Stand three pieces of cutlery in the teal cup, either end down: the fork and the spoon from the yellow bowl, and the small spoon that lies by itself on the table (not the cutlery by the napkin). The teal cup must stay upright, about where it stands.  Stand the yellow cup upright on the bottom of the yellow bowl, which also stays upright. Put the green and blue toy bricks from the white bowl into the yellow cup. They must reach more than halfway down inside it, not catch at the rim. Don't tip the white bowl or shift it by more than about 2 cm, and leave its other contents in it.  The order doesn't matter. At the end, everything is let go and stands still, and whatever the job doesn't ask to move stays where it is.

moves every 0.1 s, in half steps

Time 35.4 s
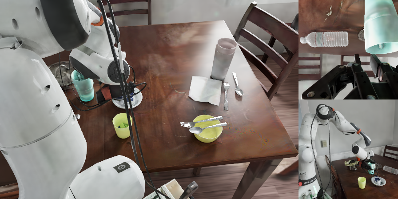C547 R447676455466563570409497459024e449552338

R578500446468552495500
R580498448468552495500
R581496452470554495500
R582492458470554493500
R581490462471552492500
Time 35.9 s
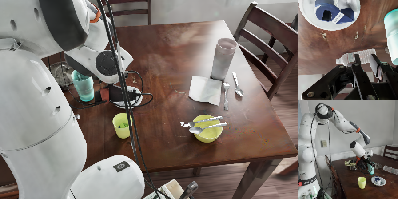C547 R462679447491577564401496490024e450551336

R582490464470552495500
R578492467474546496500
R569488477481540498500
R563484481487532499500
R552484475490526500500
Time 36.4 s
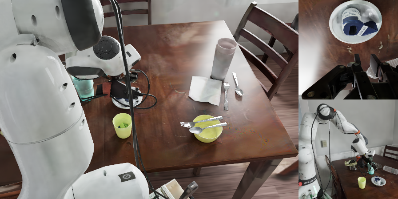C547 R475680445505586552401499512024e454551339

R536484469490522502500
R542484459485528506500
R523486459487524507500
R516486463489520507500
R531492460486524510500
